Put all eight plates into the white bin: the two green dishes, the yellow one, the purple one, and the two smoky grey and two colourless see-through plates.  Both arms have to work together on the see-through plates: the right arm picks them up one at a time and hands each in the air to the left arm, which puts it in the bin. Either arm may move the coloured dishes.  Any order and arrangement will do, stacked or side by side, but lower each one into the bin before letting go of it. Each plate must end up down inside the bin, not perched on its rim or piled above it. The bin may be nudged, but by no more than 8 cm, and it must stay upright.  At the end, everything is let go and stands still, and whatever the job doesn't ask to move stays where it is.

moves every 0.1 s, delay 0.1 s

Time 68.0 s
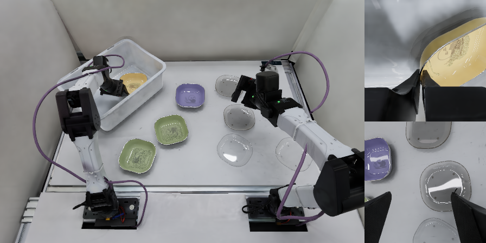C559 R559670379494559580595529486083 L428706412507593536522464591005

hold
L499498500
L499498500
L499498500
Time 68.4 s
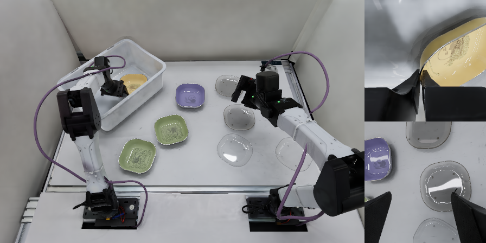C559 R559670379494559580595529486083 L427706412505593535521464591005

hold
hold
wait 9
L500499500501500500519
L500499500501500500519
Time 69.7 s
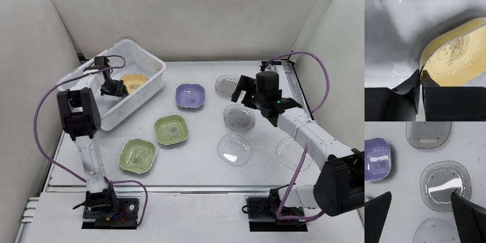C559 R559670379494559580595529486083 L427706412505593535521465591005

L501494500501500500517
L501489500
L500479497
L499470494
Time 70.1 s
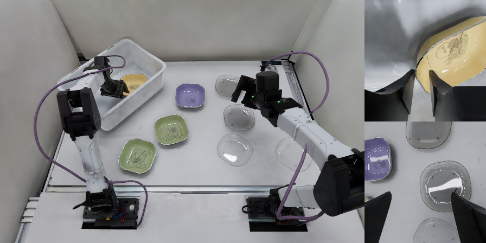C559 R559670379494559580595529486083 L427706412505593535521464591023

L498458483500501500500
L498446475500502500500
L497435462500505500500
L495430452500507500500
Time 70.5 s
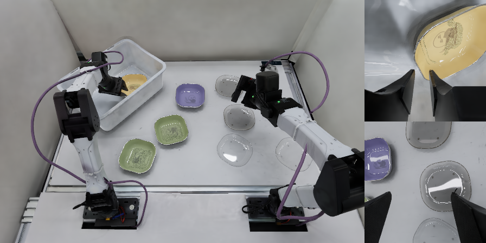C559 R559670379494559580595529486083 L428697409505593536522464591023

L495435442499509500500
L497444433497510500500
L501462430494511499500
L504474432493511498500
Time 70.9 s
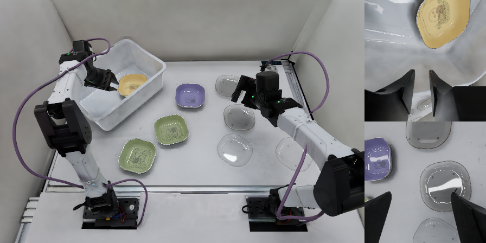C559 R559670379494559580595529486083 L425673397506591542527459587023

L506487436492510498500
L507495439493509498500
L509502440493509498500
L510506441495509498500
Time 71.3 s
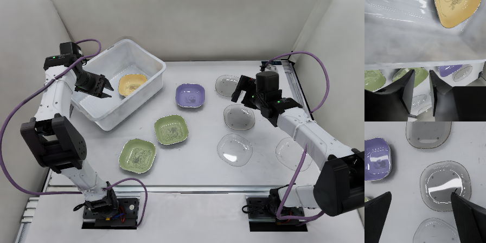C559 R559670379494559580595529486083 L425665381509592539534461585023

L510512443495509497500
L511517444496509497500
L511522448496508497500
L511526450497508497500
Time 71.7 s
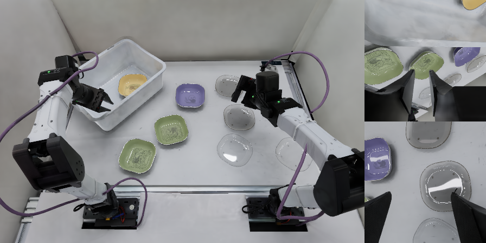C559 R559670379494559580595529486083 L427666365512593536539462584023

L510527455499508497500
L509527458500508498500
L508528459501508498500
L508529460501508498500
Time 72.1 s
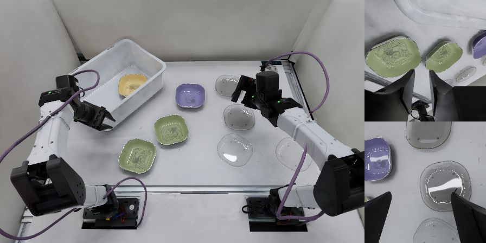C559 R559670379494559580595529486083 L430673350515593533543464583023

L508530460500508497500
L509531460500508497500
L510531460500508497500
L511532459500508497500
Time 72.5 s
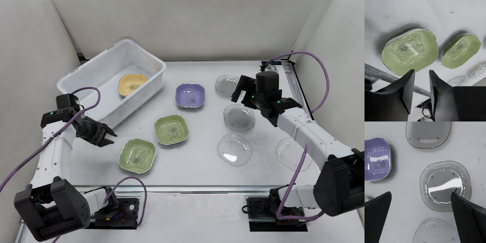C559 R559670379494559580595529486083 L432680338517593533546463580023

L509524472500507497500
L508522475500506497500
L508522477499506497500
L508525473498505497500
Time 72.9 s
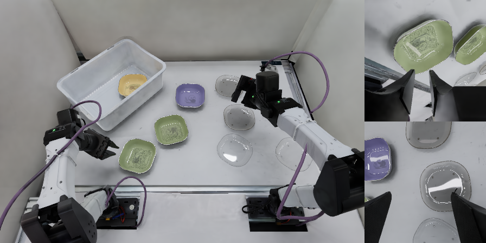C559 R559670379494559580595529486083 L433685329519592534550461578023

L508520478498505497500
L508517481498505497500
L508516482497504496500
L508518481497504496500
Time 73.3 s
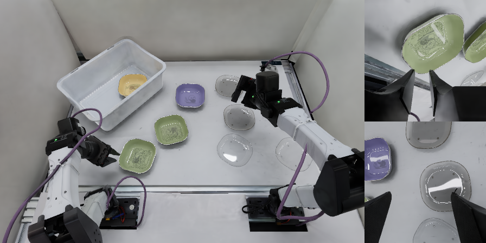C559 R559670379494559580595529486083 L434689324519592534552461576023

L508516482497503496500
L509516482497504496500
L509515483496504496500
L509516482496503496500
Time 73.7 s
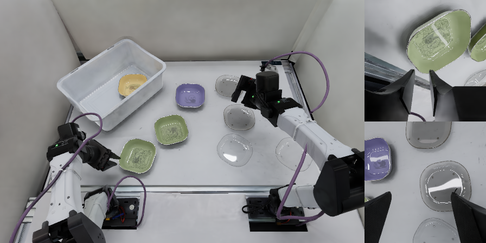C559 R559670379494559580595529486083 L434691322520592535553460575023

L509515482496503495500
L509514484496503495500
L509512486495503495500
L509511488495503495500
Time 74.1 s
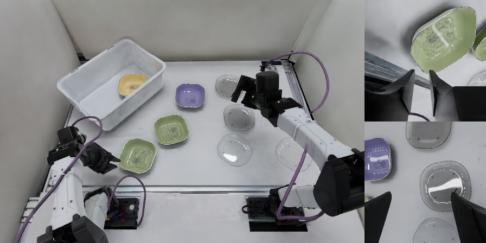C559 R559670379494559580595529486083 L434692320520591536554459574023

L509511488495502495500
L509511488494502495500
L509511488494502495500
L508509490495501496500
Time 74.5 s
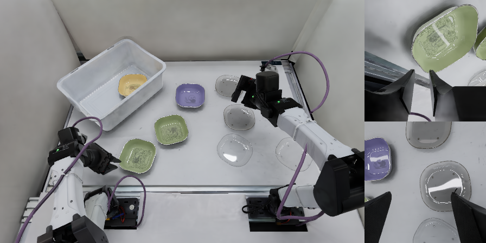C559 R559670379494559580595529486083 L434693319521591535554460574023

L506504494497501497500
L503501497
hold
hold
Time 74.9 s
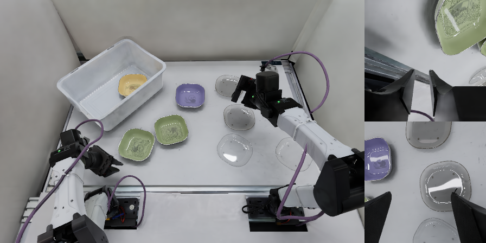C559 R559670379494559580595529486083 L436694317524592532554460574023

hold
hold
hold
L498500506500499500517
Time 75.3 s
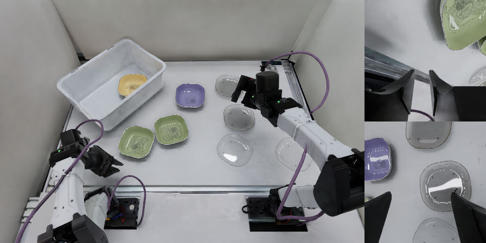C559 R559670379494559580595529486083 L436694317524592532554460574023

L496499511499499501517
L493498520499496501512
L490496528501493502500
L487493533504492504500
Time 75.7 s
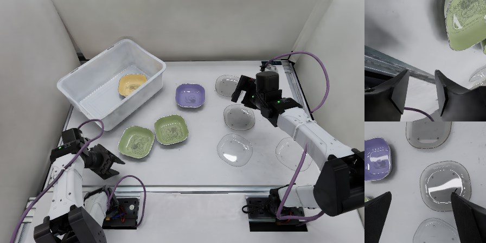C559 R559670379494559580595529486083 L437696317527593527552463577039

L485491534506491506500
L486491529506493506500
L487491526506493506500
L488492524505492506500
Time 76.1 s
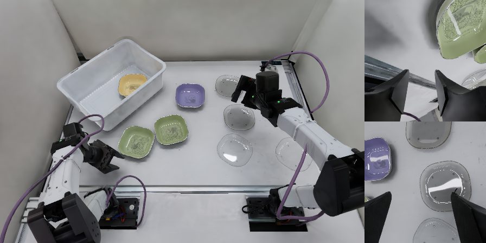C559 R559670379494559580595529486083 L435696322526593527548463579039

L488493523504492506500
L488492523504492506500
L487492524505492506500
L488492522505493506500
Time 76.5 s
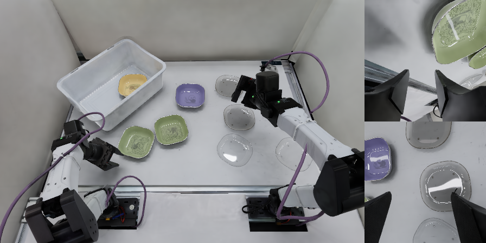C559 R559670379494559580595529486083 L434696325523593528545464582040

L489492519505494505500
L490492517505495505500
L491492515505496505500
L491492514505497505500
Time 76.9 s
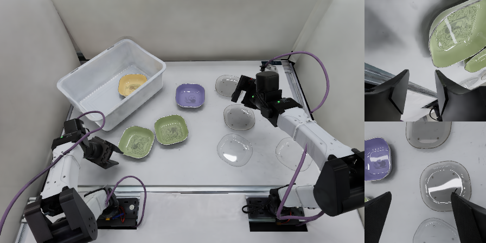C559 R559670379494559580595529486083 L434696327522593529543464583040

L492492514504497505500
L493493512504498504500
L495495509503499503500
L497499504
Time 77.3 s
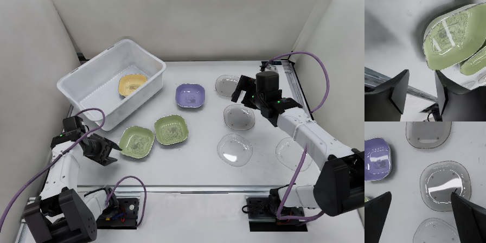C559 R559670379494559580595529486083 L432694330518593533542463583040

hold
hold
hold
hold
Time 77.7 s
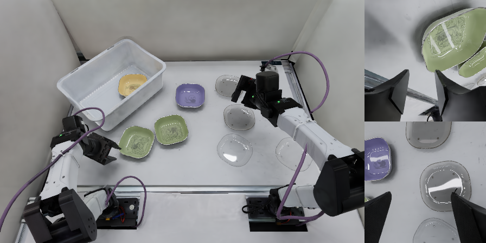C559 R559670379494559580595529486083 L431694331516593533542463583040

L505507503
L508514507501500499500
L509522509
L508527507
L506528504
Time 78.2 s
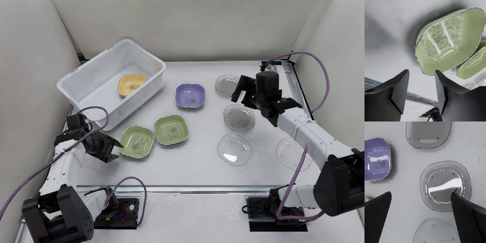C559 R559670379494559580595529486083 L433696333517592535543461581040

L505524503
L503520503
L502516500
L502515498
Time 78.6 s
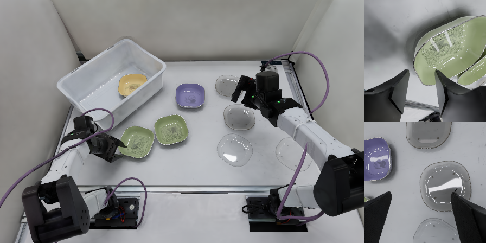C559 R559670379494559580595529486083 L434702336517592535543461582040

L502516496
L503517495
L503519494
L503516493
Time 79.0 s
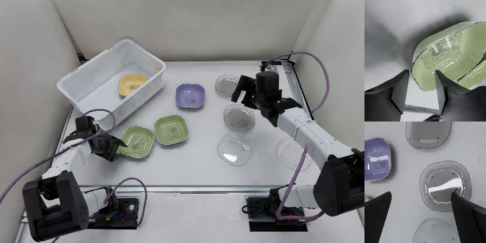C559 R559670379494559580595529486083 L435704337517592536542460581040

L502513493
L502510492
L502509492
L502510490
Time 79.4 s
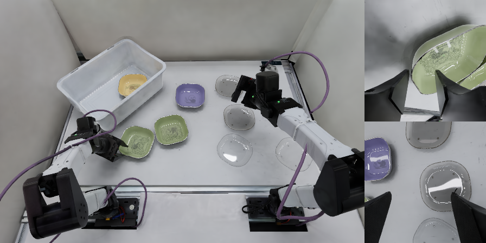C559 R559670379494559580595529486083 L435705338517591537542460581040

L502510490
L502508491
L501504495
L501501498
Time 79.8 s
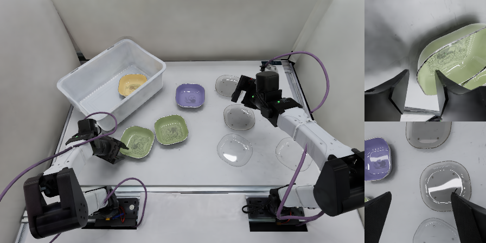C559 R559670379494559580595529486083 L435707336517592535542461582040

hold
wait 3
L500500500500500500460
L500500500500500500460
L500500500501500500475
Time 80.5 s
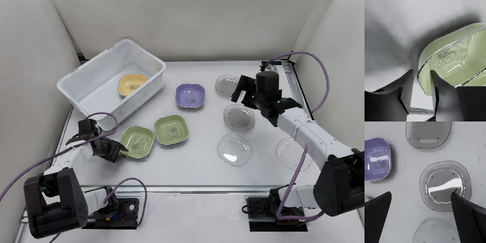C559 R559670379494559580595529486083 L435707336517592534542461582015

hold
hold
hold
hold
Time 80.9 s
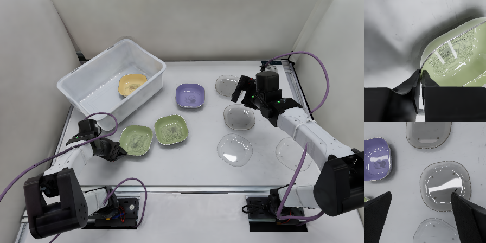C559 R559670379494559580595529486083 L435707336517592535541461582005

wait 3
L501489500
L502478502501501499496
L506455508504501498496
L511434519508501497496
L512430526510501496496
L514438524509500495496
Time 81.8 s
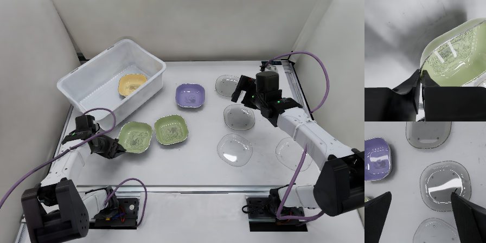C559 R559670379494559580595529486083 L436697338517591538543458580005

L514451518505499493496
L515455517504499492496
L512464515504499493496
L509474512504500494496
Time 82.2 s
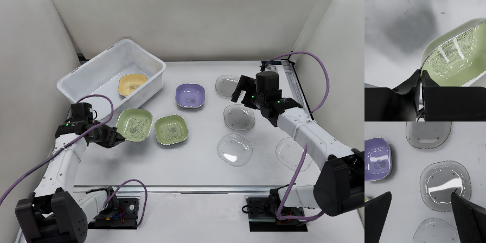C559 R559670379494559580595529486083 L438684343518588544542453578005

L507485507502500495496
L507488505501501495496
L507488507502501496496
L506487508503501496496
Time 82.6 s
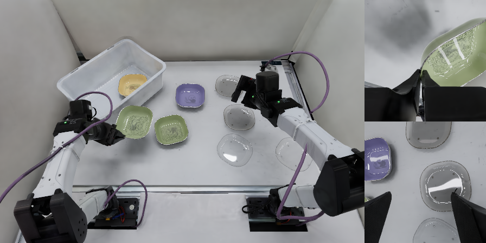C559 R559670379494559580595529486083 L439682343519588544541452578005

L505488508503500497496
L504490507503500497496
L502495504
L501498502
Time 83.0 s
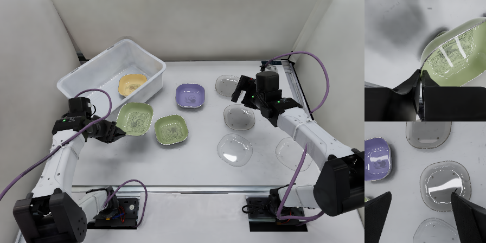C559 R559670379494559580595529486083 L440679345522586546539449577005

hold
hold
hold
L500492506
L502485512503500500496
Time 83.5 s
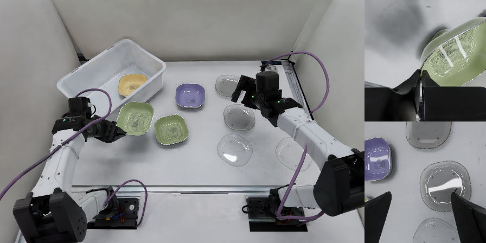C559 R559670379494559580595529486083 L441679345523586546539449577005

L502472526504499499496
L502464534505498498496
L498468540503497498496
L495475539502496498496
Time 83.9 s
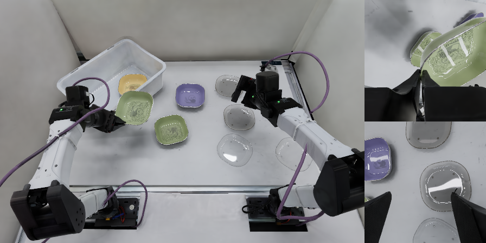C559 R559670379494559580595529486083 L441670354523583551538444574005

L492486537499495498496
L489492536498494498496
L486495538498493499496
L483496539499492499496
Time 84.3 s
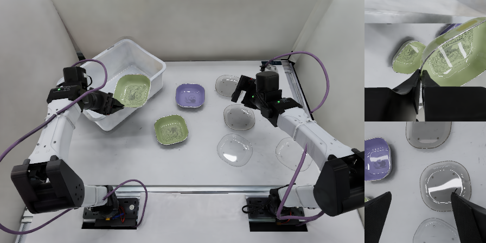C559 R559670379494559580595529486083 L439664368523582553534443575005

L480497540499492500496
L477499541499491500496
L477502542499491501496
L477506540498491502496
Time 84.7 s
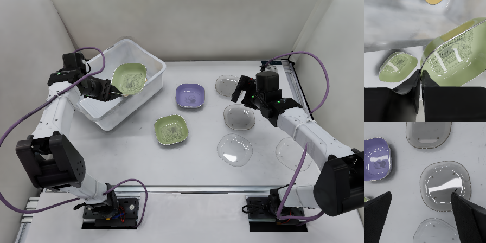C559 R559670379494559580595529486083 L435663381522582553529442577005

L478513539497491503496
L478517539497492504496
L480524536496492505496
L482528535495493506496
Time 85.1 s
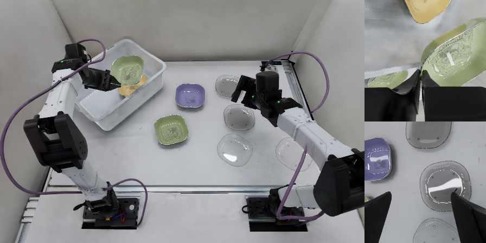C559 R559670379494559580595529486083 L431666394519583552524444579005

L484532532495493508496
L486534531496494509496
L490538527496495509496
L494539526496496509496
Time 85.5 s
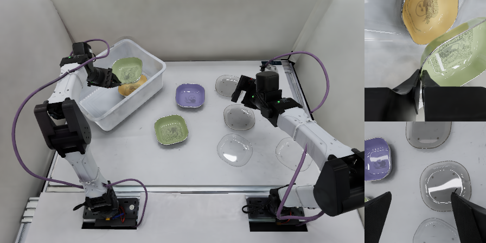C559 R559670379494559580595529486083 L428677404514587547522451584005

L494539525497496509496
L494535523498497509496
L493526518499497509496
L492521513499497508496
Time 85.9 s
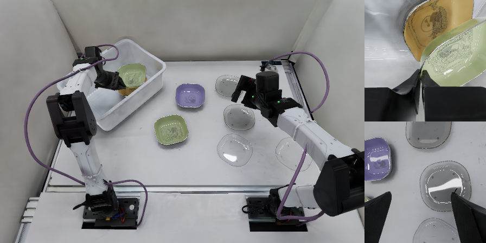C559 R559670379494559580595529486083 L429690410510590541524457587005

L492517510499497507496
L492516508499498506496
L493516506499498505496
L494514504499498505496
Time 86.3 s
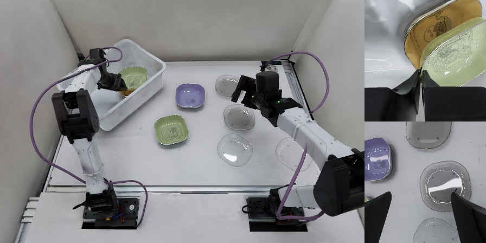C559 R559670379494559580595529486083 L428695412507592539524460589005

L494511503499498504496
L495510503499499504496
L495511502499499504496
L495512502499499504496
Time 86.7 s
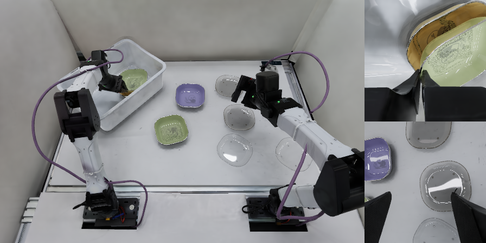C559 R559670379494559580595529486083 L428699412507593537524462589005

L495512501499499504496
L495509501499499504496
L495509500499499504496
L495509500499499504496
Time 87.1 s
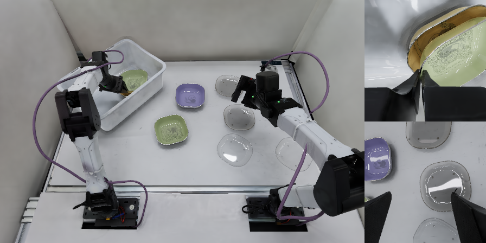C559 R559670379494559580595529486083 L428700412507593537524462590005

L495507500499499504496
L495505500499499504496
L495505500499499504496
L496505500500499504496
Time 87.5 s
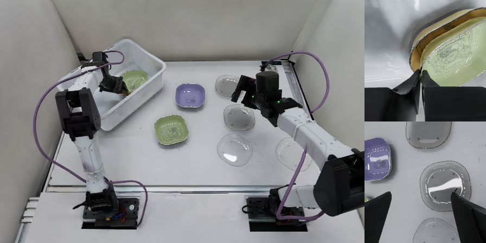C559 R559670379494559580595529486083 L428701412506593536524463590005

L497503500500499503496
L498501500
L498501499
L499501499
